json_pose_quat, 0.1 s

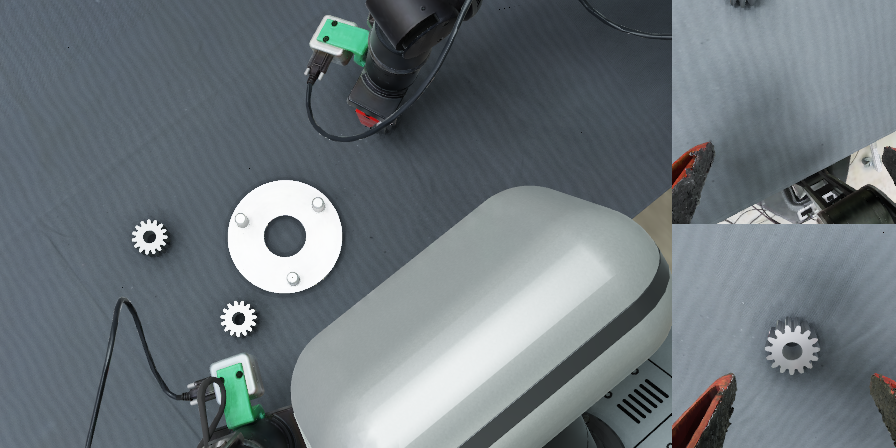R 375 -188 82, 6 4 -100, 38 -92 -1, 70. L 170 131 91, 11 -34 -93, -36 -89 28, 93. Camera 166 62 1037, 13 -11 -98, -64 -77 0
{"right": {"position": [0.375, -0.188, 0.082], "rotation": [0.014, -0.980, -0.196, -0.033], "gripper": 0.070}, "left": {"position": [0.170, 0.131, 0.091], "rotation": [0.159, 0.968, -0.172, 0.085], "gripper": 0.093}}

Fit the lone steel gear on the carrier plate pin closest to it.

{"right": {"position": [0.375, -0.184, 0.065], "rotation": [0.009, -0.980, -0.197, -0.030], "gripper": 0.068}}
